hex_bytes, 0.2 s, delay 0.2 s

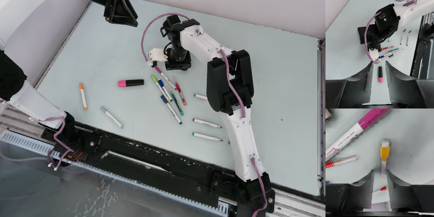R 83 696 505, -7 98 18, -14 -18 97, 33. L -84 420 473, 90 43 0, 7 -13 -99, 30. Camera 712, 0 92 40, 100 0 0

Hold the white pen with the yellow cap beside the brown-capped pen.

8058047FD7F67ED7F9FFF8008008008008008008DF
